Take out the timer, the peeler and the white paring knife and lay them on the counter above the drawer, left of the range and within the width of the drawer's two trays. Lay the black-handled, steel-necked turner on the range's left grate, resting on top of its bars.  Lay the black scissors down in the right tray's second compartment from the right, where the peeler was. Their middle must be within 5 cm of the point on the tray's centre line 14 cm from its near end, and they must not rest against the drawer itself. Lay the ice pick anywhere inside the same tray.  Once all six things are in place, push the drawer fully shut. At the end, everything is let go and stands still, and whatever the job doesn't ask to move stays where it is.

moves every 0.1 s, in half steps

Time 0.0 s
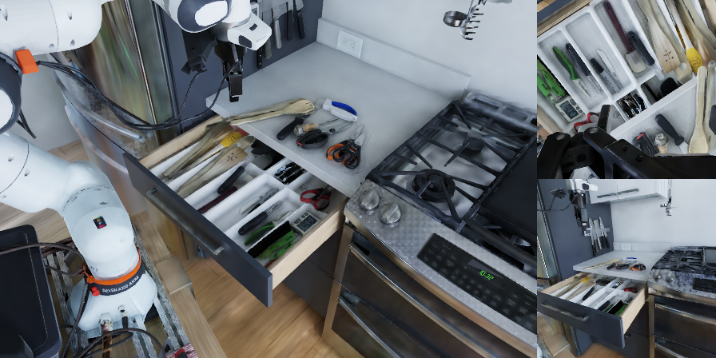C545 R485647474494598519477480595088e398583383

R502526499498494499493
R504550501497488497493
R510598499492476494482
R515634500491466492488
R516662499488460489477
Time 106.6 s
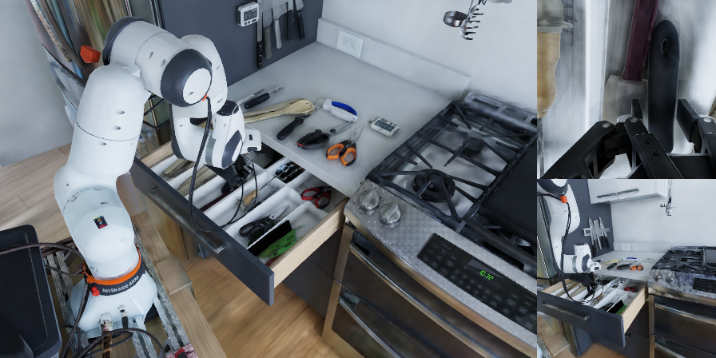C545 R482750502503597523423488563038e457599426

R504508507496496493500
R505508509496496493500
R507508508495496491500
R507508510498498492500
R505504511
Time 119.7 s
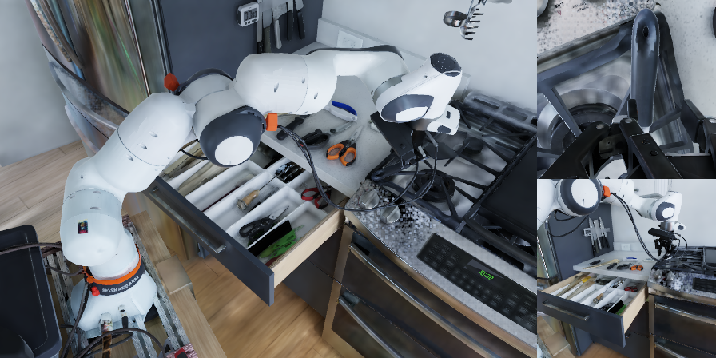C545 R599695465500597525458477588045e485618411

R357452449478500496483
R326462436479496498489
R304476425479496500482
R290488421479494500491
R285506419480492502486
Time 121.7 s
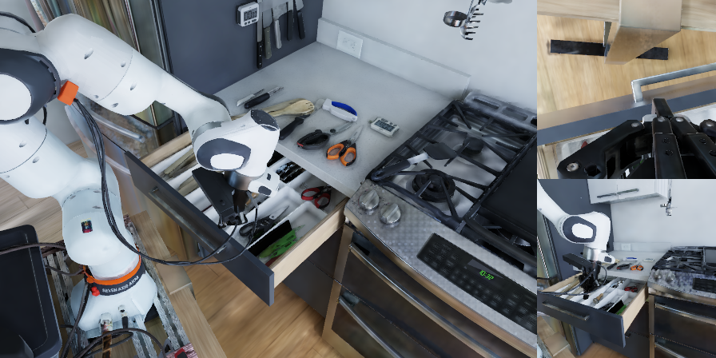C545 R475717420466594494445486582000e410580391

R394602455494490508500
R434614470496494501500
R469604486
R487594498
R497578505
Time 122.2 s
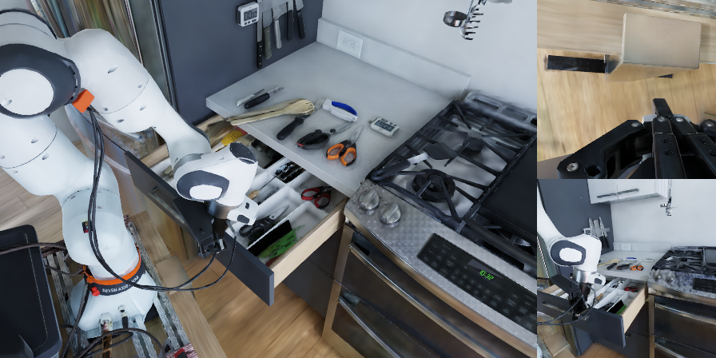C545 R463735414465593491444487582000e417580394

R501568510
R502546512
R503528511
R507512515
R508504514
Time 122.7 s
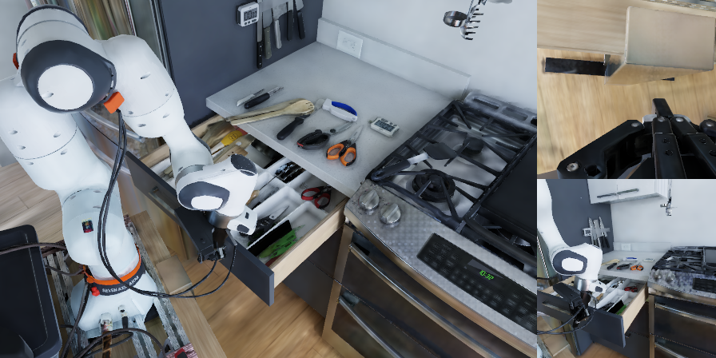C545 R462742414464593491444486582000e427581398

R508502514
R508502514
R506502513
R504502507
R501502504
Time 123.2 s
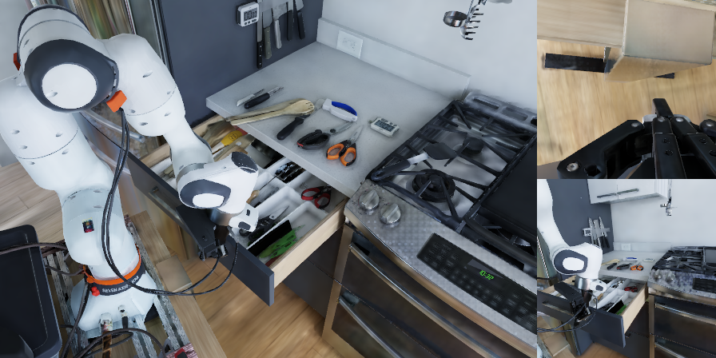C545 R463742415465593491443486581000e428581398

hold
hold
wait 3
R506500505
R511500509
R515500514
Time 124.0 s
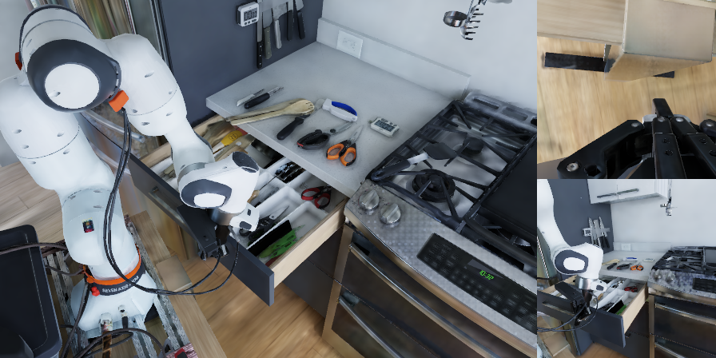C545 R464742416465593491443486581000e429581399

R515502516
R516502518
R517502520
R531502533501500496500
R544500547503498489500
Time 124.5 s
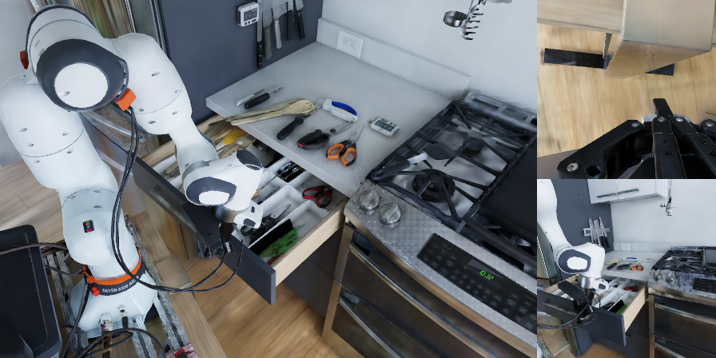C545 R467742419465593491442486580000e431581400

R561500565507498483500
R574500578510498478500
R574500580510498478500
R577500583511498476500
R577500583511500476500
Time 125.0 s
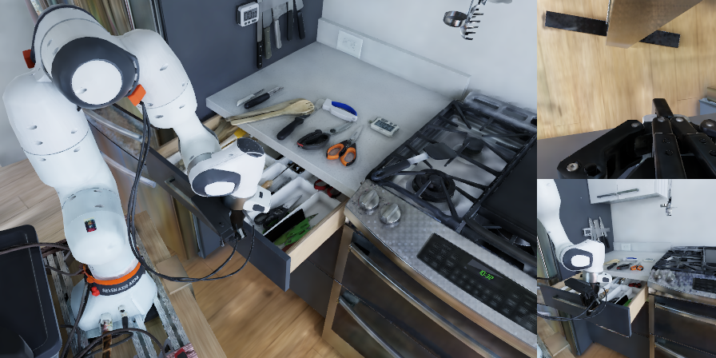C545 R478742430478597496437489577000e434582403

R574500578512500478500
R574500578512500478500
R574500580512500478500
R571502577513500479500
R574500580513500479500
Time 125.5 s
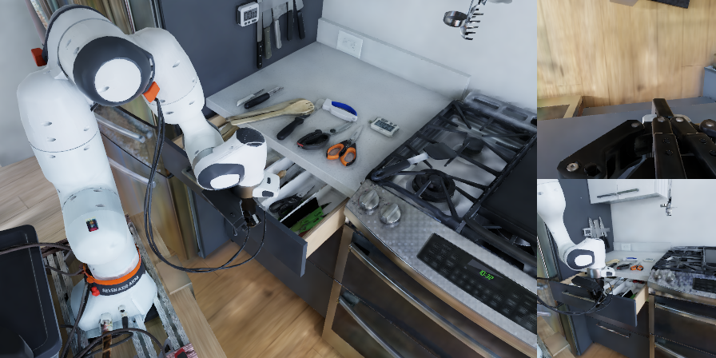C545 R490742443491600503434492575000e438584406

R577500581515498479500
R574500580515498479500
R577500583514498477500
R580500585514496477500
R577500581514496477500
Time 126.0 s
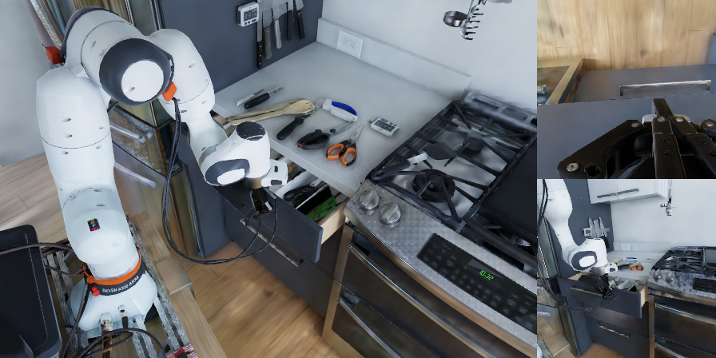C545 R502742456505599511432495573000e445587410

R579500583514496477500
R581500582514496477500
R579500581514496477500
R581500582514494477500
R582500584514494477500
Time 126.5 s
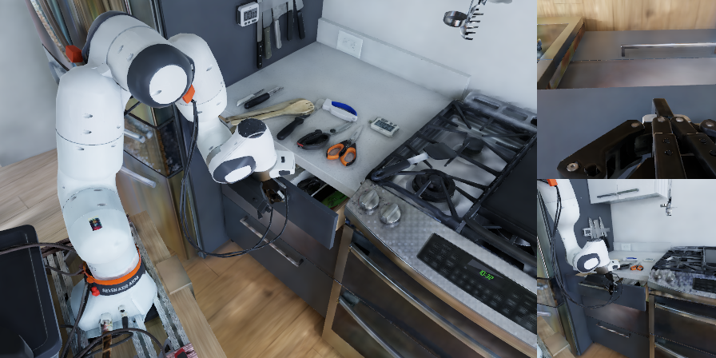C545 R513742469518596520431498572000e452591416

R568500567511494482500
R562498561510496484500
R558498554509496487500
R555498550509496487500
R557496552509496487500
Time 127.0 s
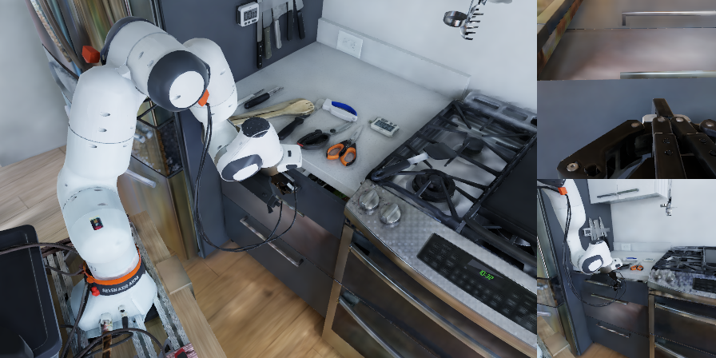C545 R522743478525593525430499572000e458596419

R551496545507496489500
R546496541506496492500
R537496533505496494500
R533496528503496495500
R530496524501496496500
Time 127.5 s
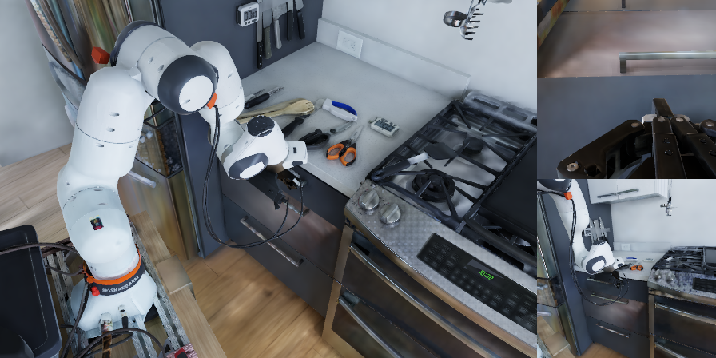C545 R527743483527592528430499572000e461599421

R528496523
R530496522
R529494520
R531494520
R531494520
